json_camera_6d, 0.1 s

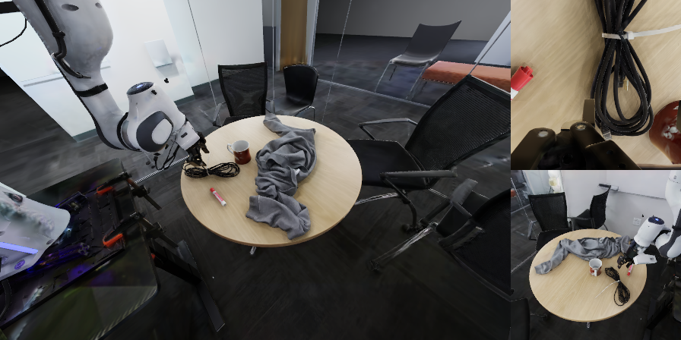R -219 -51 703, 19 46 87, 5 -89 46, 62. Camera 589, -10 -69 -72
{"arm": {"position": [-0.219, -0.051, 0.703], "rotation": [-0.979, 0.042, 0.198, 0.054, -0.888, 0.457], "gripper": 0.062}}

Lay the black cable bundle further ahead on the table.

{"arm": {"position": [-0.229, -0.044, 0.705], "rotation": [-0.983, 0.038, 0.179, 0.054, -0.874, 0.483], "gripper": 0.062}}
